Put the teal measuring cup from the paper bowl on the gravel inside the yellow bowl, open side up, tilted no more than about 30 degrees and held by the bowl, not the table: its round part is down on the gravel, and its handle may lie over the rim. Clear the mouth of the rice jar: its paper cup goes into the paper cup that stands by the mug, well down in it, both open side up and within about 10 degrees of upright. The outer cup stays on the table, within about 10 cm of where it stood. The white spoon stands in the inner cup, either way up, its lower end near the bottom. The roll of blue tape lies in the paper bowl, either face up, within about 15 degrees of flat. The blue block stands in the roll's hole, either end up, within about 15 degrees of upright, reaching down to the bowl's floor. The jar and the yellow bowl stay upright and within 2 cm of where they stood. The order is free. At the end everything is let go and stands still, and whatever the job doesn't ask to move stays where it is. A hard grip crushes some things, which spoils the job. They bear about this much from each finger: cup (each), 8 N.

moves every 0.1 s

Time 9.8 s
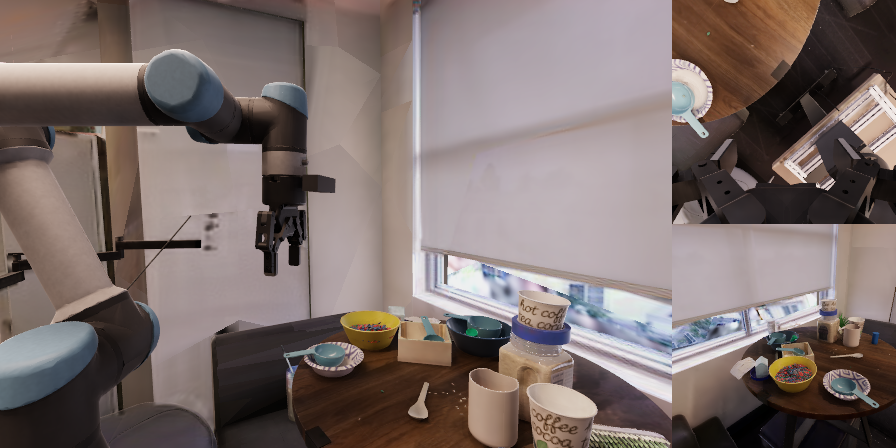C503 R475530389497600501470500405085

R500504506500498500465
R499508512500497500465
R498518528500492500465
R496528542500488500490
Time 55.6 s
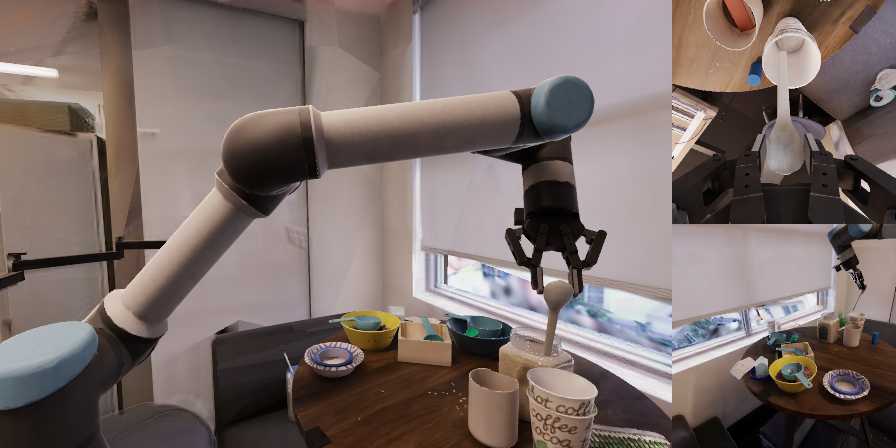C503 R580533366480586454592500460033

R508549491489500504490
R506556495493500503490
R504559499496500502490
R502561501
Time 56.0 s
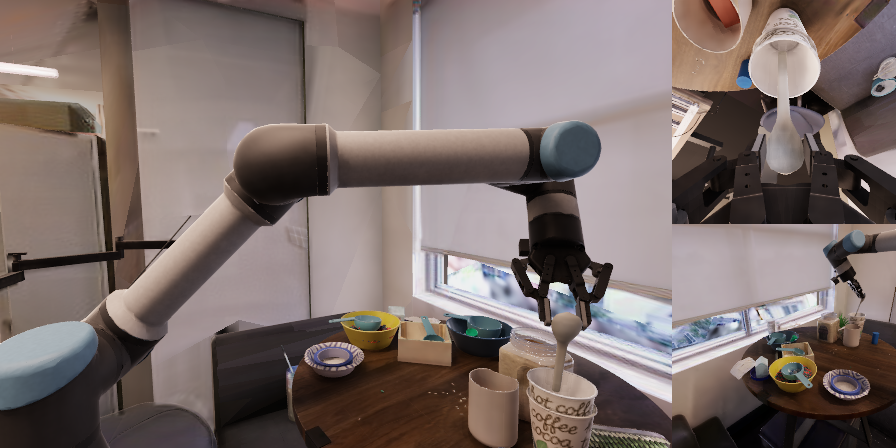C503 R582545364478582448592500461033

R501557502
R501553502
R500544501
R500536501
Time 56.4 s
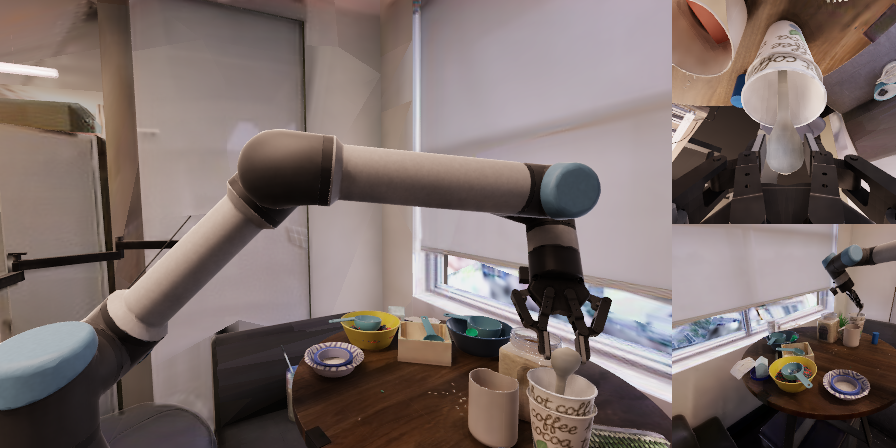C503 R582557365477582447592500461033

R499526500
R499519500
R499513500
R499508500
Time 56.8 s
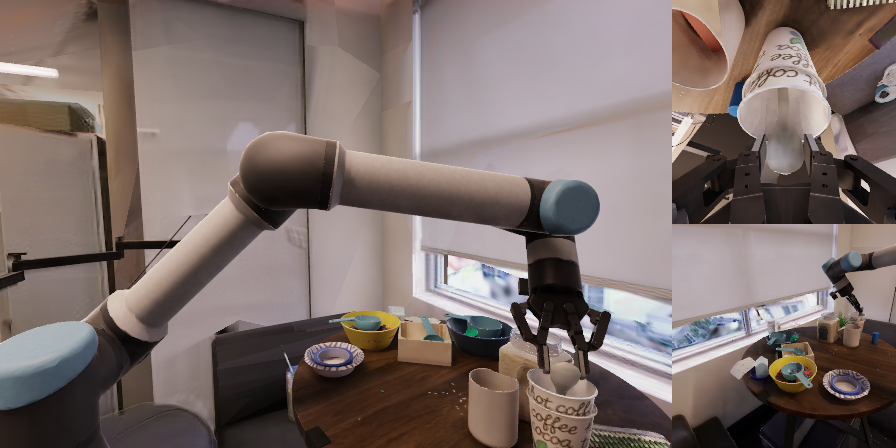C503 R582562365477582447592500461033

R499506500500500500519
R499504500500500500519
R500503500500500500519
R500501500500500500519
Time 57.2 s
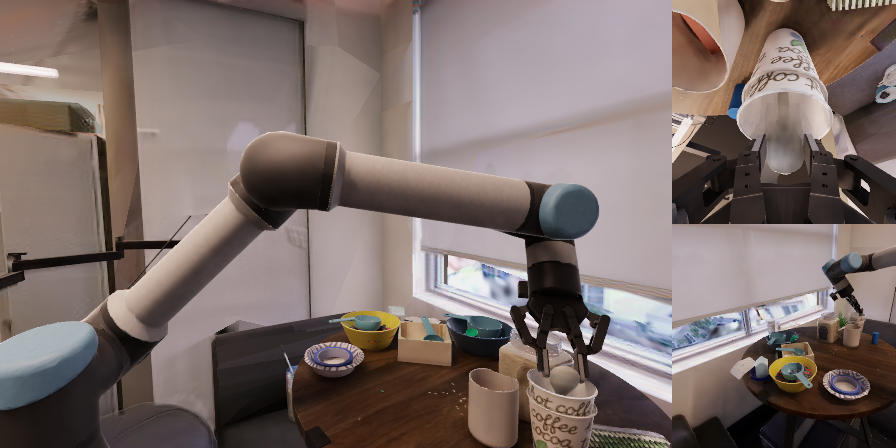C503 R582563365477582447592500461033

R500500500500500500519
R500500500500500500505
hold
hold
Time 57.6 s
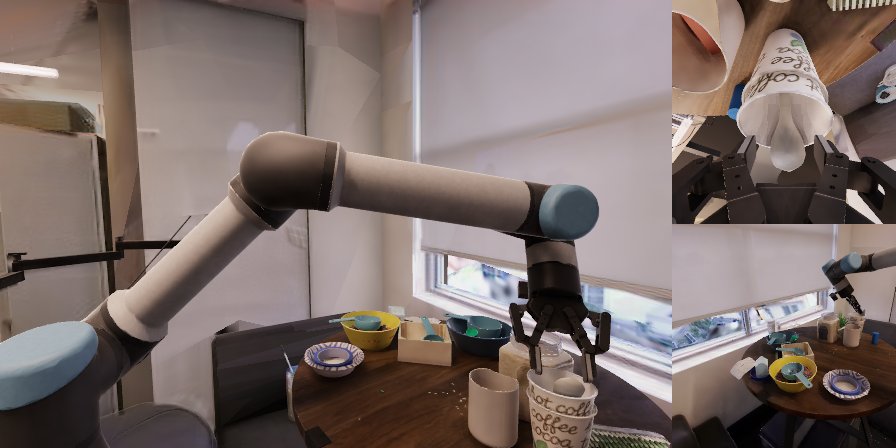C503 R582563365477582447592500461052

R501495501
R501491502
R500482504501502499500
R499475505502503498500
R491475502505510494500
